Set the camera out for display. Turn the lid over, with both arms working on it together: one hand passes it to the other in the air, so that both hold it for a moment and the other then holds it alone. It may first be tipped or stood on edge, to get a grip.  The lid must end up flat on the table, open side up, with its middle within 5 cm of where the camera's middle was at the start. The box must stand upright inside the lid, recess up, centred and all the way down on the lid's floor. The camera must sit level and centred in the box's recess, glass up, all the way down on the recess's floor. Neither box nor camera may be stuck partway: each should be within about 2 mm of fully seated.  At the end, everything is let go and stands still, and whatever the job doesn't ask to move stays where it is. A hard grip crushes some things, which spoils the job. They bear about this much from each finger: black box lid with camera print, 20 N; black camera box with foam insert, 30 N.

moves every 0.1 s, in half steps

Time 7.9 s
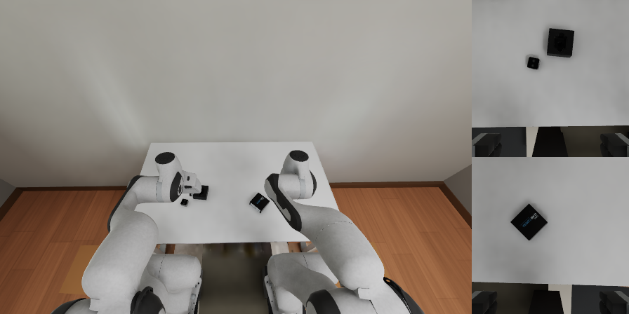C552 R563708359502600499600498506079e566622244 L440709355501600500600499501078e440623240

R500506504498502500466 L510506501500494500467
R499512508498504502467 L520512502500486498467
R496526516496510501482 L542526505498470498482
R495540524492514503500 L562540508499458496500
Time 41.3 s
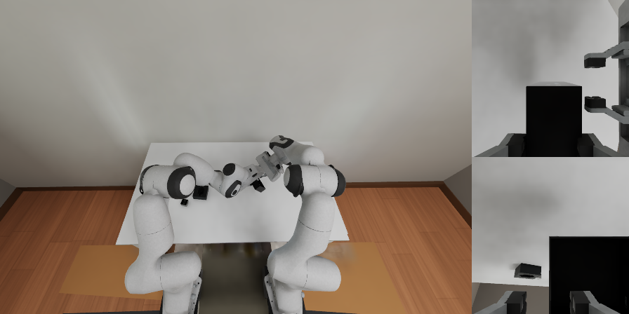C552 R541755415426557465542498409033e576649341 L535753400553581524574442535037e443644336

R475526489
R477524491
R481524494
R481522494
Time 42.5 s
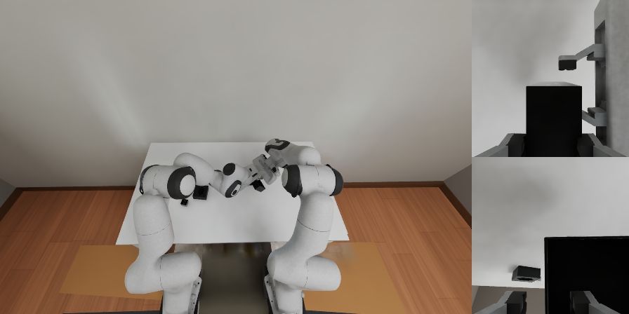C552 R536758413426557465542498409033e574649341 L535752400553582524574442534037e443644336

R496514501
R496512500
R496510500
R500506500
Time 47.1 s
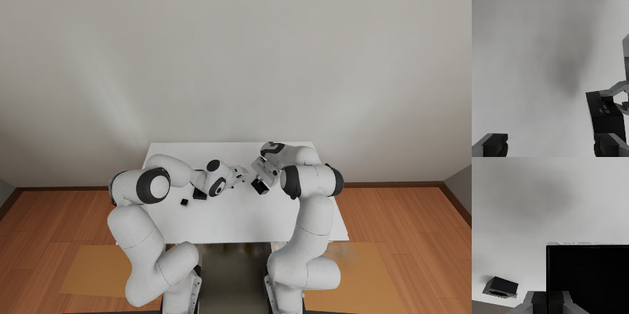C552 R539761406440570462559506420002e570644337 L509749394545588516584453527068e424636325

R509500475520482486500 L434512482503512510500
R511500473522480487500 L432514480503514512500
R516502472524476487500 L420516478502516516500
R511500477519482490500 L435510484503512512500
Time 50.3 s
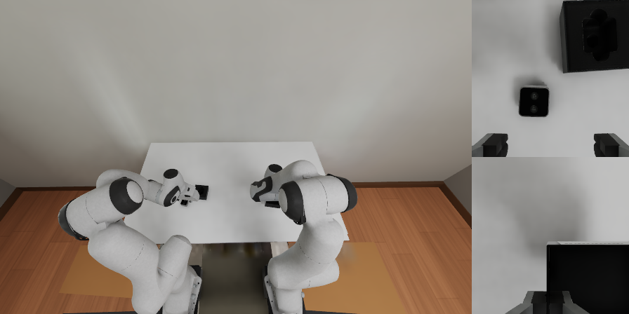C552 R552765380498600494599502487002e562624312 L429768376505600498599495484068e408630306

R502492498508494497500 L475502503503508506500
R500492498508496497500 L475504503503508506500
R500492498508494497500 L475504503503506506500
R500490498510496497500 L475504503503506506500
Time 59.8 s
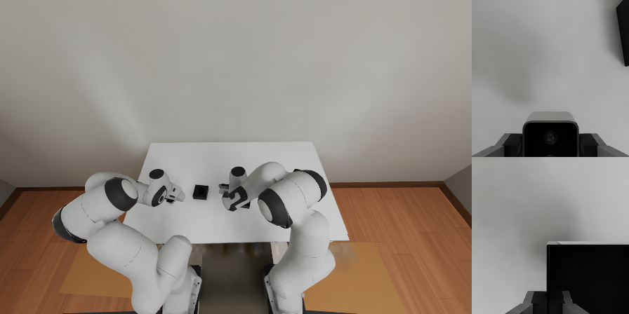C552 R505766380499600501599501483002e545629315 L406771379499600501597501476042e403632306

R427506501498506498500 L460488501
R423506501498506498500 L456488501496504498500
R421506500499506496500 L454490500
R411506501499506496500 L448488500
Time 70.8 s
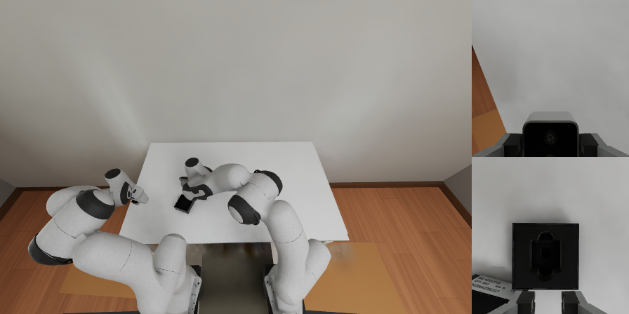C552 R450766393501600500600499491020e521650325 L357766375500600500594500466042e390637295

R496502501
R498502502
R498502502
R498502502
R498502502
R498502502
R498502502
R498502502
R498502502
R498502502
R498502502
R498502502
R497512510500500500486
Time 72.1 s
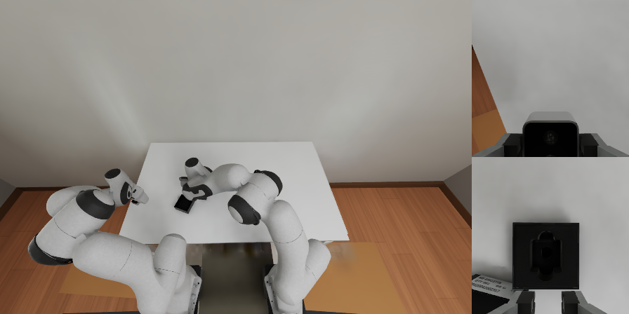C552 R449766393501600500600499491015e521650325 L357766375500600500594500466042e390637295

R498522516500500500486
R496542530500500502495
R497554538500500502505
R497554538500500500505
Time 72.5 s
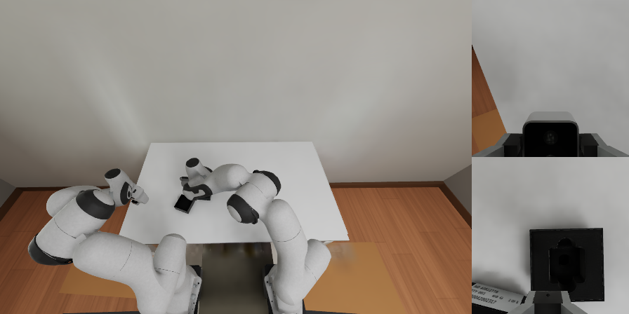C552 R449770395500600500600500490000e520653327 L357766375500600500594500466042e390637295

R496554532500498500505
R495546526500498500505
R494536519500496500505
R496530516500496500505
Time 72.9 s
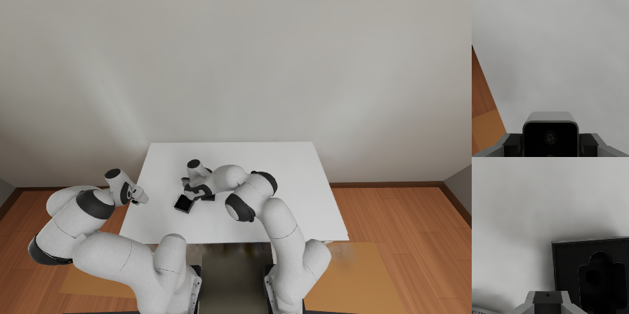C552 R449777398501600499599499489000e519659330 L357766375500600500594500466042e390637295

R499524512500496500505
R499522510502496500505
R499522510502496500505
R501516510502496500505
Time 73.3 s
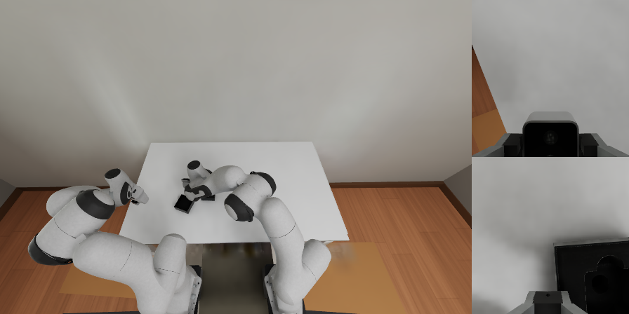C552 R449780398500600499599500489000e518661331 L357766375500600500594500466042e390637295

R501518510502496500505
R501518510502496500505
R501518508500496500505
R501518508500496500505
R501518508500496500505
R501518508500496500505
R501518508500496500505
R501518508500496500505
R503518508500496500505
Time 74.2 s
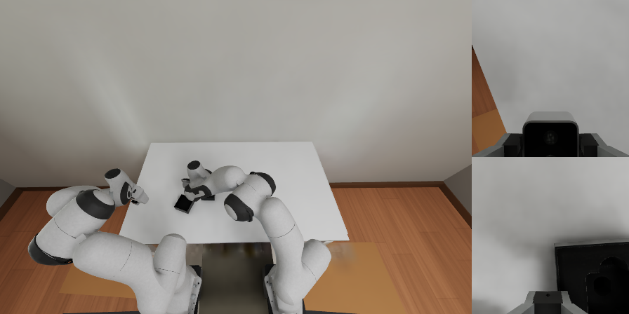C552 R449780398500600500599500489000e518661331 L357766375500600500594500466042e390637295

R503518506500496500505
R503518506500496500505
R503510506500498500505
R503502504500498500505
R501486504500498500505
R502472502500498500505
R516464500500496500505
R533458496500494498505
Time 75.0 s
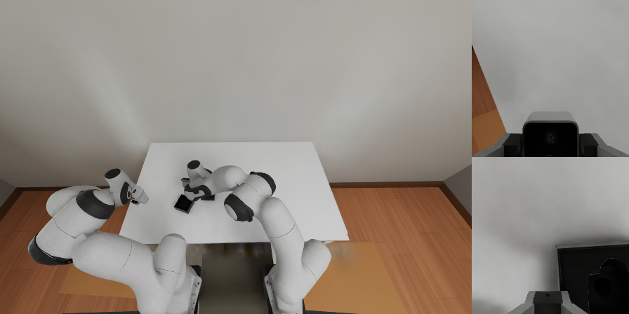C552 R448779399500600500599501490000e518661331 L357766375500600500594500466042e390637295

R547462494500492498505
R558466487498492498505
R560472483498492498505
R557476481498492498505
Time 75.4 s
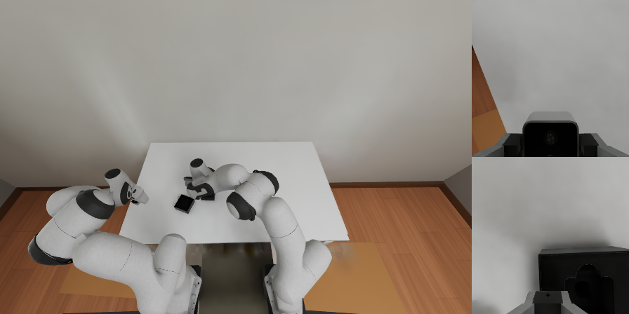C552 R453777400500600500600500492000e520658331 L357766375500600500594500466042e390637295

R549478482500492500505
R537480480500494500505
R532480482500494500505
R532478482500494500505
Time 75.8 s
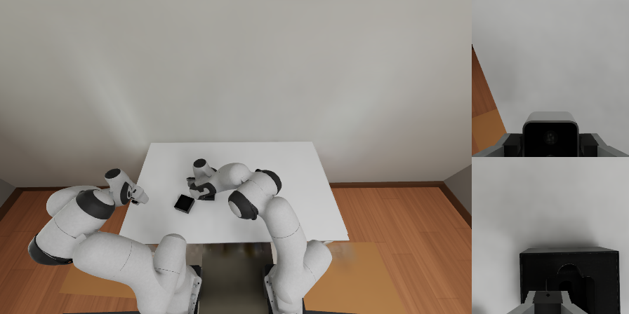C552 R457777400500600500600500494000e522656331 L357766375500600500594500466042e390637295

R534478482500494500505
R534478484500494500505
R530478484500496500505
R524478485500496500505
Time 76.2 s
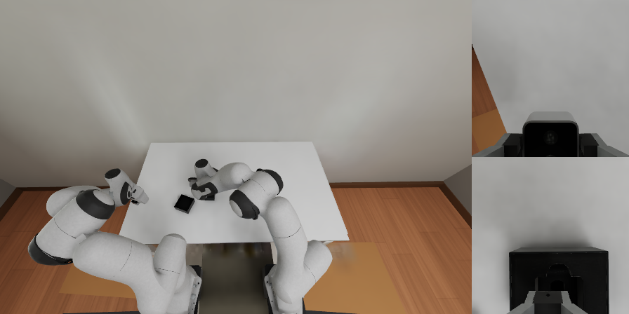C552 R459777399500600500600500495000e523655331 L357766375500600500594500466042e390637295

R518478484500496500505
R516478486500496500505
R516480486500496500505
R516480486500496500505
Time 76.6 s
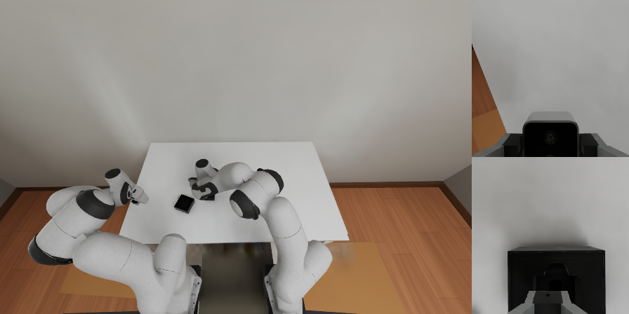C552 R460777399500600500600500496000e524654331 L357766375500600500594500466042e390637295

R514482486500498500505
R511486489500498500505
R507492493500500500505
R502498498500500500505
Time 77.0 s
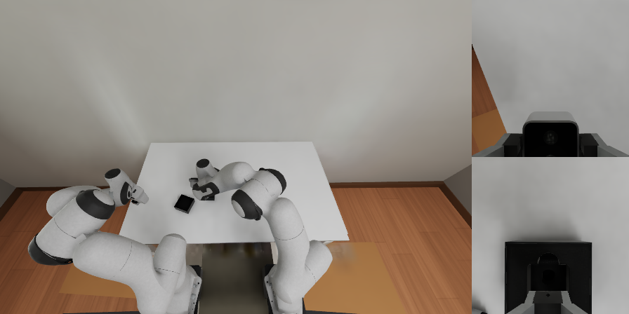C552 R462774397500600500600500497000e525651329 L357766375500600500594500466042e390637295

R500504500500500500505
R498506504500500500505
R498506504500500500505
R495506505500500500505
R495506505500500500505
R495506505500500500505
R495506505500500500505
R495506505500500500505
R495506505500500500505
R495506505500500500505
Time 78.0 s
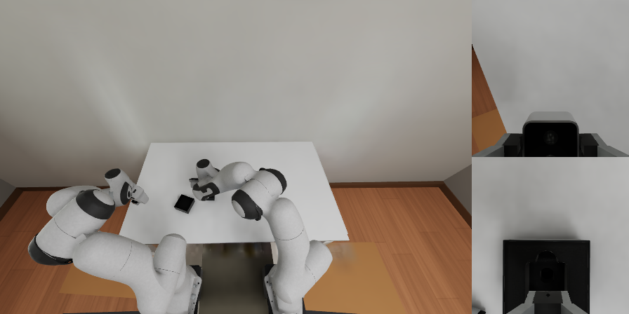C552 R462774397500600500600500497000e525651329 L357766375500600500594500466042e390637295

R495504505500500500505
R498502504500500500505
R498500502500500500505
R500500500500500500505
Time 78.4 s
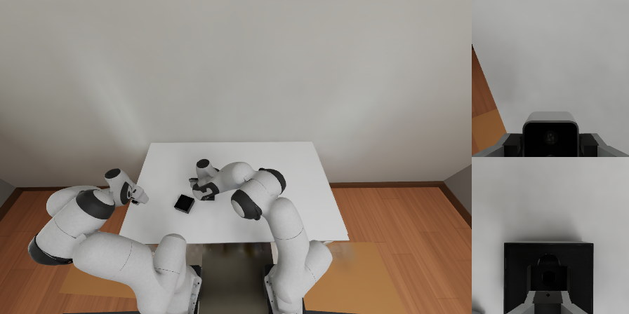C552 R462775398500600500600500497000e525652330 L357766375500600500594500466042e390637295

R500498500500500500505
R500498498500500500505
R500502500500502500505
R500508500500502500505
R500518500500502500505
R500526500500502500505
R500526500500502500505
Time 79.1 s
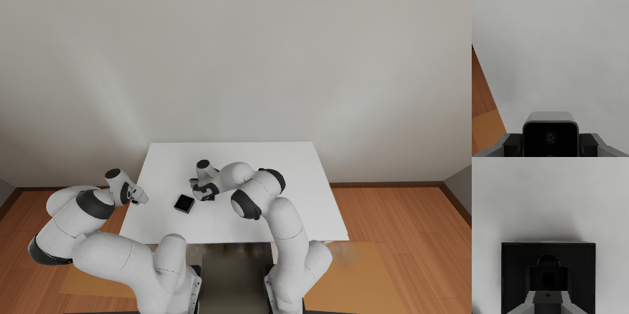C552 R462777397500600500600500497000e524653330 L357766375500600500594500466042e390637295

R500524502500502500505
R500522502500502500505
R500520504500502500505
R500518504502502500505
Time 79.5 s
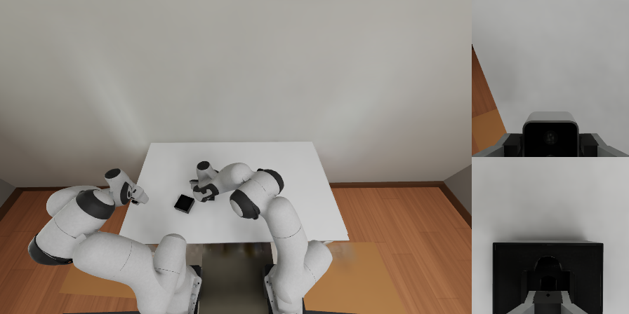C552 R462780397500600499600500497000e524655331 L357766375500600500594500466042e390637295

R500516504502502500505
R500516502502500500505
R500512502502500500505
R500506502502500500505
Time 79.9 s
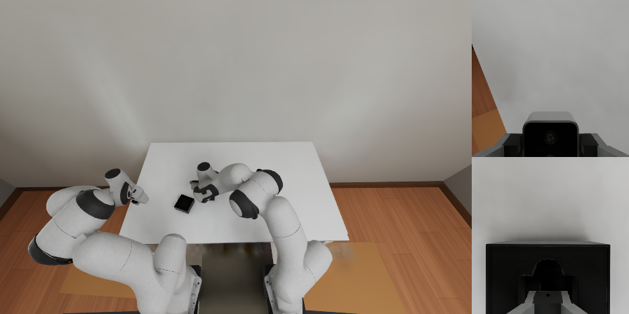C552 R462782397500600499600500496000e523656332 L357766375500600500594500466042e390637295

R500502502500500500505
R500500502500500498505
R500500502500500498505
R502500502500500498505
R502500500500500498505
R502500500500500498505
R502500500500500498505
R500500500500500498521
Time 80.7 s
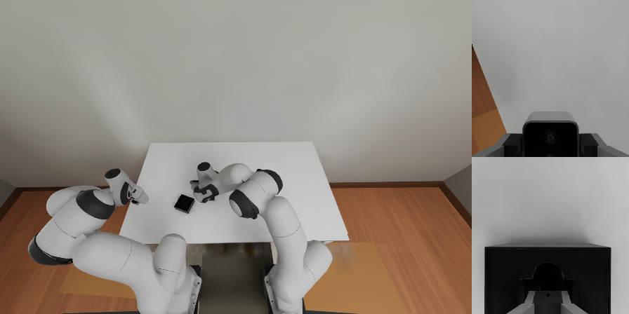C552 R462782398500600500600500496004e523656332 L357766375500600500594500466042e390637295

R500500500500500498521
R498500498500500500513
R498500498500500500510
R498500498500502500510
R500500500500502500510
R500500500500502500510
R500500500500502500510
R500500500500502500510
R500500500500502500510
R500488500500502500510
R500478500500502500510
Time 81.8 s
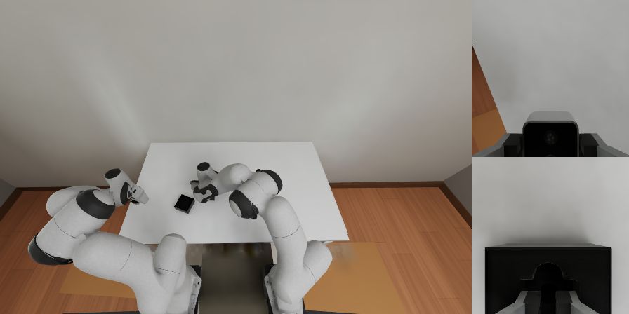C552 R462782398500600500600500496012e523656332 L357766375500600500594500466042e390637295

R496446498500502500510
R493414493500502500510
R480388481498506498510
R468372468496508498510
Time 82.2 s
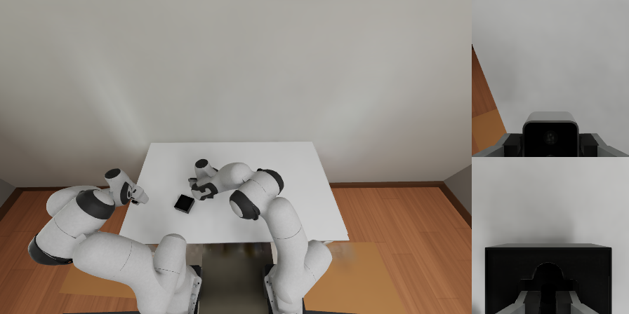C552 R459774398501600500600499495012e523653330 L357766375500600500594500466042e390637295

R448398449492514497510
R433434437488518497510
R429468437486520496510
R425492436486522496510
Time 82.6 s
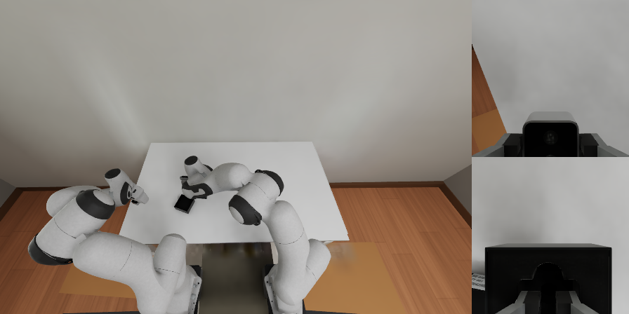C552 R451763391506600497599494487012e521649324 L357766375500600500594500466042e390637295

R420504442486522498510
R418510446484522498510
R417512452484522498510
R423510458486520500510
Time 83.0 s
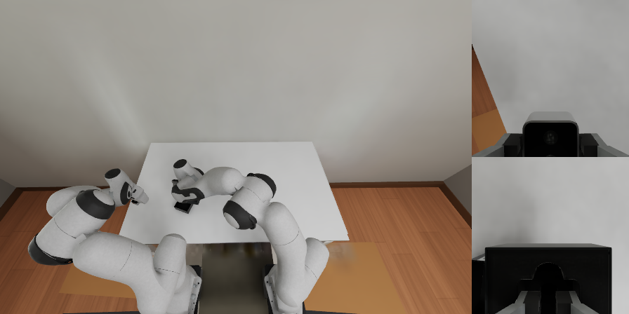C552 R440764383509599491597489478012e516652322 L357766375500600500594500466042e390637295

R432508465488518501510
R443506471488516503510
R453504474488512503510
R464500481490510503510
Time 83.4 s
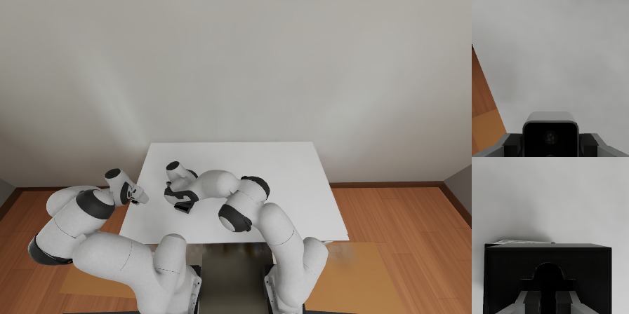C552 R433766378510599488595487472012e512657322 L357766375500600500594500466042e390637295

R470498484492508503510
R472498484492508503510
R472498482491508505510
R472498482491508505510
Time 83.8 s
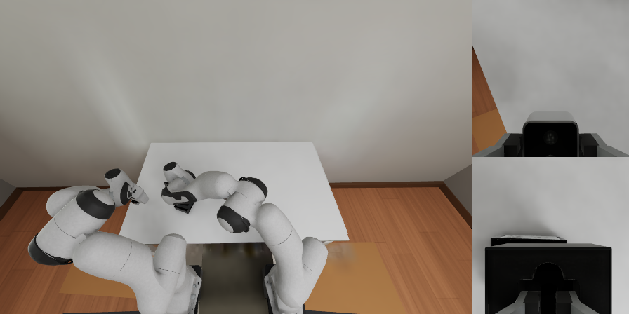C552 R430766377511599487594486470012e511659322 L357766375500600500594500466042e390637295

R472498480491508505510
R474498481490508503510
R478498485492506503510
R481496490491504505510
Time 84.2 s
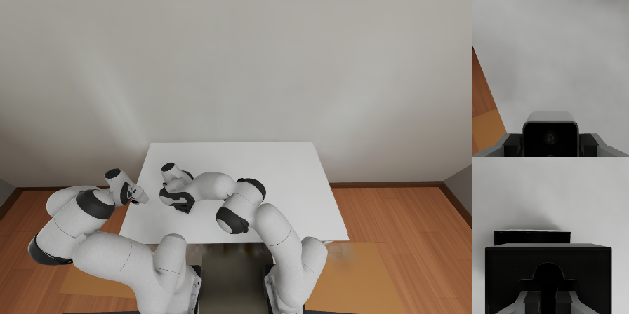C552 R428766376511598486593485468012e509660322 L357766375500600500594500466042e390637295

R485496492493504505510
R489496493493504505510
R491496491493504505510
R491496491493502505510
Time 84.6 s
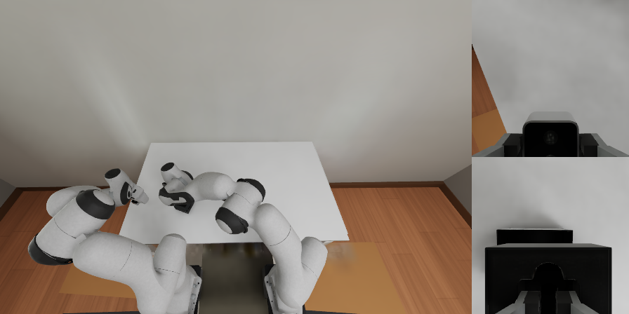C552 R427766375510598485593485467012e509660322 L357766375500600500594500466042e390637295

R493496493493502505510
R497496496496500503510
R498498500496500503510
R502500502498498502510
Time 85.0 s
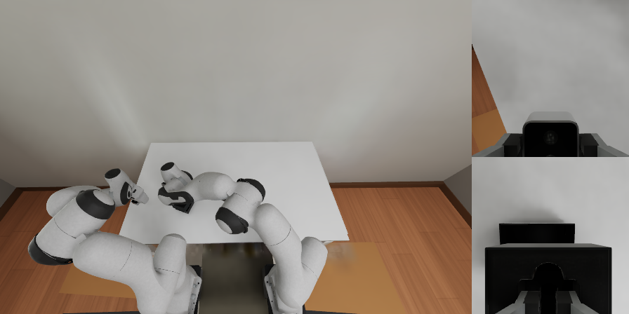C552 R426766374509598483593486466012e509660322 L357766375500600500594500466042e390637295

R504500502498498502510
R504500502500498500510
R502502500500498500510
R500502498500498500510
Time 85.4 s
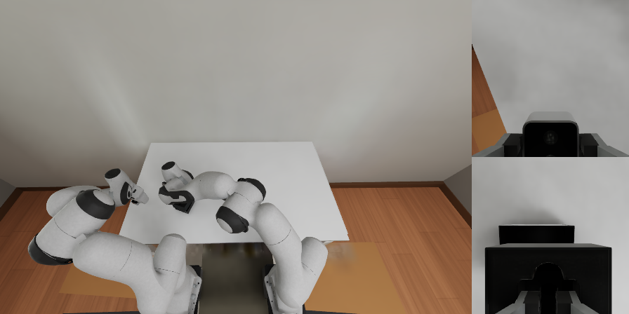C552 R426765375508598482593486467012e510660322 L357766375500600500594500466042e390637295

R500502498500498500510
R500500498500500500510
R500500500500500500510
R500500500500500500510
R501504504500500500510
R501508508500500500510
R503512512500500500510
R500516516500500500510
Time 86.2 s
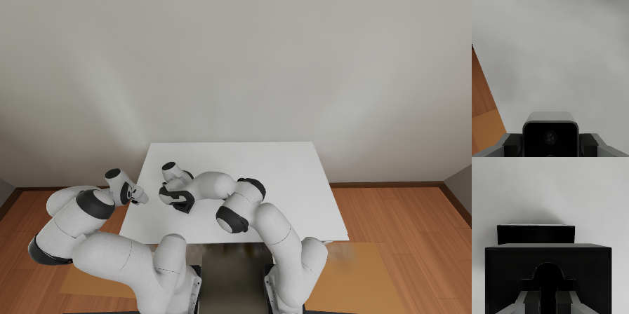C552 R427767375508598482593486467012e510661323 L357766375500600500594500466042e390637295

R500516516502502500510
R498518514502502500510
R497518512502500500510
R495520509502500500510
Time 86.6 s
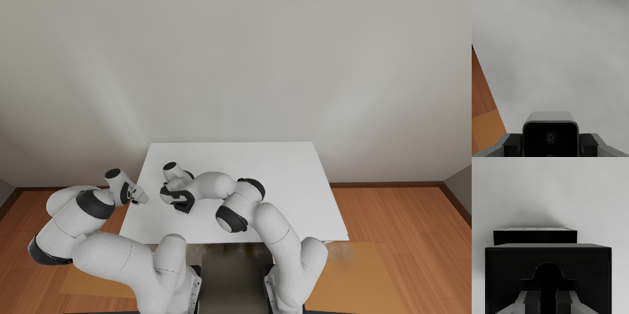C552 R427769376509598482593485467012e509663323 L357766375500600500594500466042e390637295

R495514509502500500510
R495516511502500500510
R494516513502500500510
R495512511504500500510
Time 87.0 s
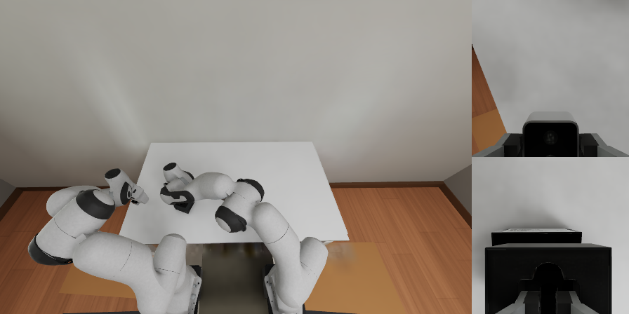C552 R427771376509598481593485467012e509665324 L357766375500600500594500466042e390637295

R495510511504500500510
R497504510504500500510
R497502510504500500510
R497500508504500500510
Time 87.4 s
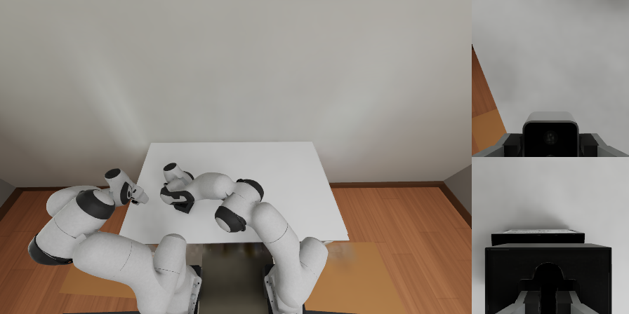C552 R426772377509598481593485467012e508665324 L357766375500600500594500466042e390637295

R497500508504500500510
R497502508504500500510
R499502506502500500510
R500504504502500500510
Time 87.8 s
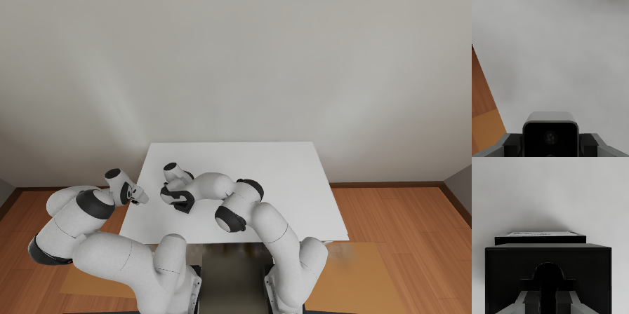C552 R426772378508598482593486466012e508666324 L357766375500600500594500466042e390637295

R500502502502498500510
R498502500502498500510
R498500498500498500510
R500500498500500498510
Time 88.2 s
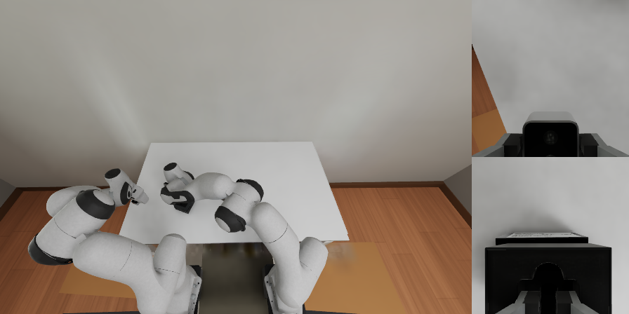C552 R426772378508598482593487467012e508666324 L357766375500600500594500466042e390637295

R500498498500500498510
R502498500500500498510
R502498500500500498510
R500500504500500500510
R497502508500500500510
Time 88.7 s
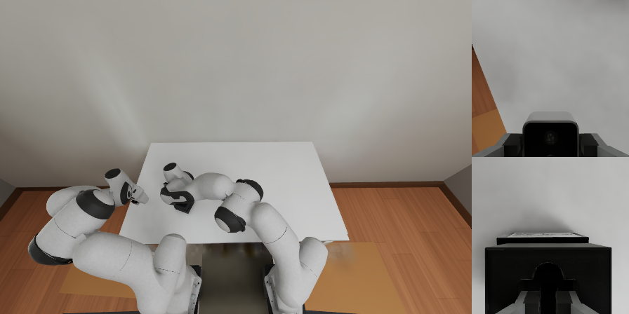C552 R426772378508598483593487467012e508666324 L357766375500600500594500466042e390637295

R497502512500500500510
R494504515500500498510
R494506515500500498510
R494506515500500500510
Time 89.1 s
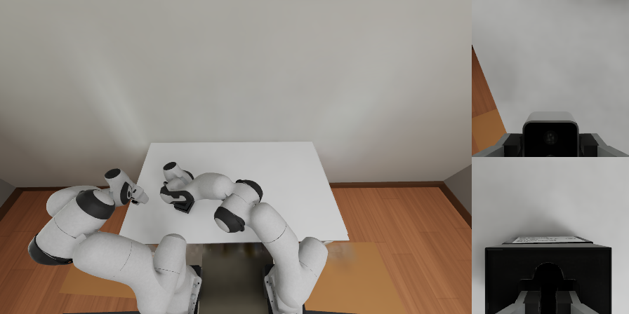C552 R425772380508598483593487466012e508668325 L357766375500600500594500466042e390637295

R495508511504500500510
R497508508506498503510
R500510504510498503510
R500512502513498506510
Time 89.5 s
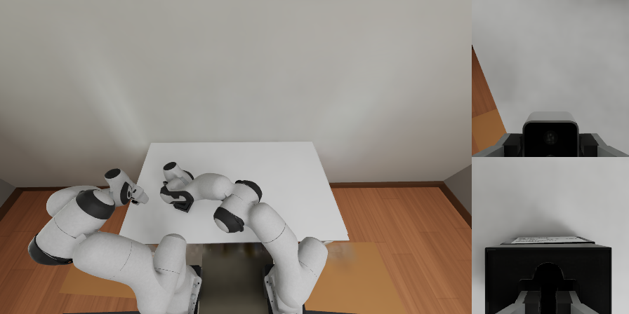C552 R424773381506599485593489466012e507669325 L357766375500600500594500466042e390637295

R504516497517498506510
R511518491517500506510
R515514490514500504510
R520508486514502502510
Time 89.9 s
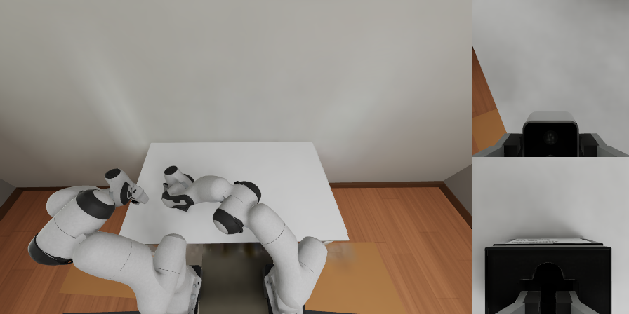C552 R423778382502600492594495467012e506669324 L357766375500600500594500466042e390637295

R520504486514502502510
R520498486512504501510
R520498484510504501510
R522498487508504501510
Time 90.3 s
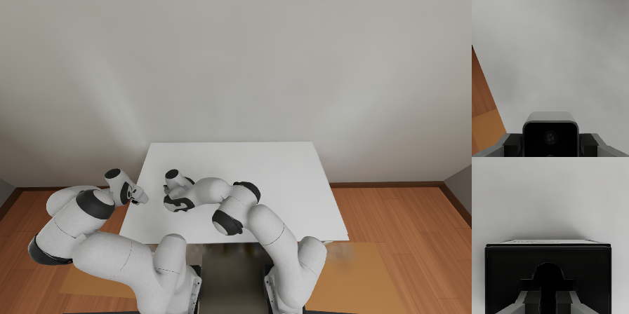C552 R423780381500600497594499467012e506669323 L357766375500600500594500466042e390637295

R522496489508504499510
R522498489506504499510
R520500486504504499510
R520500486504502499510
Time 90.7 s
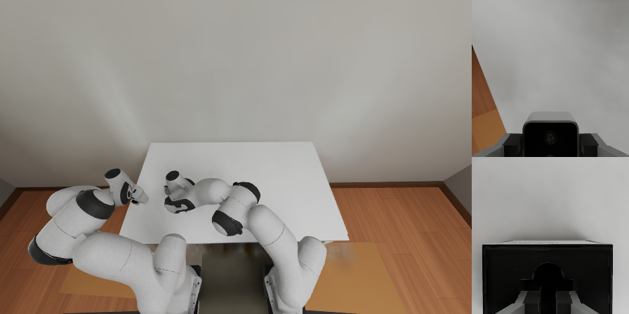C552 R423781381499600499594500467012e505668322 L357766375500600500594500466042e390637295

R520502486502502498510
R520506486502502498509
R520506486502504498509
R520506486502504498510
R520506486502504498510
R520506486502504498509
R520506486502504498509
R520506486502504498510
R520506486502504498510
R520506486502504498509
R520502486502504498494
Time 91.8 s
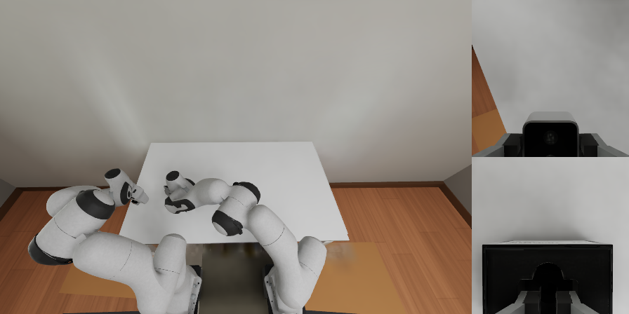C552 R423781381499600499594500467011e505668322 L357766375500600500594500466042e390637295

R520498486502504498494
R520498488502504496495
R517494490502504498506
R515492490502502498506
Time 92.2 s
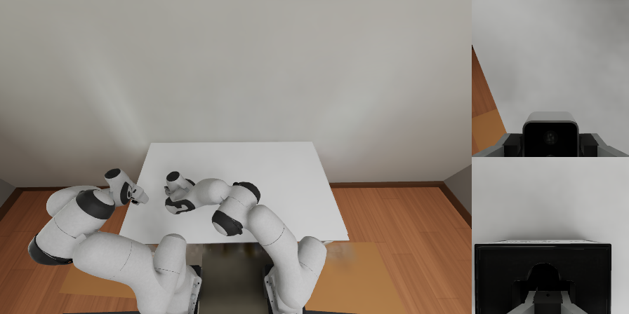C552 R423782381500600499594500467000e505668322 L357766375500600500594500466042e390637295

R500500500500500500506
R500500500500500500506
R500500500500500500506
R500500500500500500506
R500500500500500500506
R502502498500500500506
R500492498500500500506
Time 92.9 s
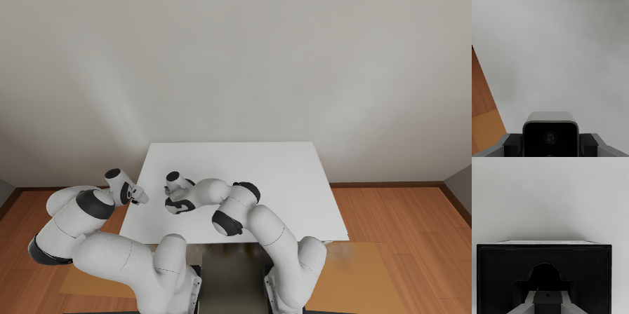C552 R423782381500600499595500467000e505668322 L357766375500600500594500466042e390637295

R500480498500502500506
R504458499498502500506
R508438499498502500506
R537426496498502500506 L512500501
